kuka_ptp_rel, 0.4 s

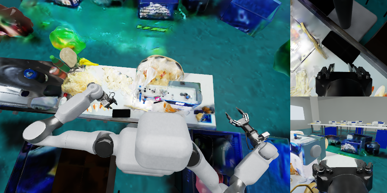R joints -117 45 99 86 52 -4 -75, 295 -570 215, 84 47 -26, 49 -87 1, 88. L joints 127 2 -85 -124 -5 -14 74, 279 280 64, -7 -24 -97, -69 72 -13, 42. Camera 22 18 1155, 32 2 -95, 9 -100 1

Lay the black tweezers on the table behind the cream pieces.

L: PTP_REL {A1 1.75, A2 -1.29, A3 1.27, A4 2.70, A5 -14.63, A6 7.94, A7 -4.80}
L: GRIP(33.1)
